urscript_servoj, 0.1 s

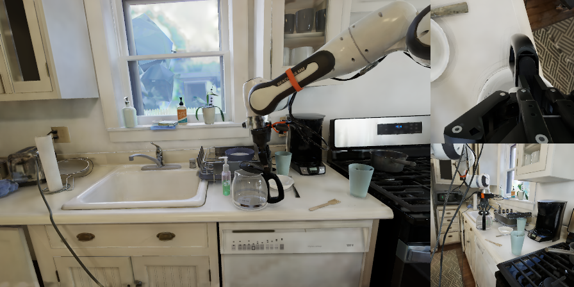R joints 5 29 9 -90 -9 109 -23, 633 125 156, -15 -11 -98, -65 76 2, 13. Camera 49 677 453, 85 -47 -23, -49 -87 -4
servoj([0.0948, 0.5021, 0.1539, -1.5651, -0.1537, 1.9096, -0.4028])
rq_move(216)

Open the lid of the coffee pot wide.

servoj([0.0248, 0.3338, 0.1768, -1.8334, -0.0756, 2.1717, -0.4911])
rq_move(255)
